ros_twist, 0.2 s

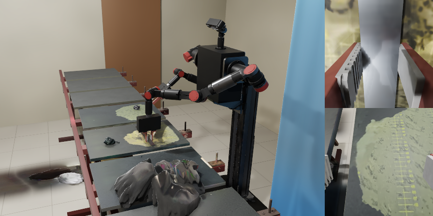R 310 -398 114, 77 1 -63, -1 -100 -3, 70. L 468 11 13, -1 -5 -100, -100 -3 1, 25. Camera 986 1676 856, -32 -88 -34, -94 34 0

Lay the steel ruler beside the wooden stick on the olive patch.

right_twist: {linear: {x: 0.000, y: 0.000, z: 0.000}, angular: {x: 0.00, y: 0.00, z: 0.00}}
right_gripper: {position: 0.070}
left_twist: {linear: {x: 0.000, y: -0.001, z: 0.001}, angular: {x: 0.01, y: 0.01, z: 0.00}}
left_gripper: {position: 0.038}
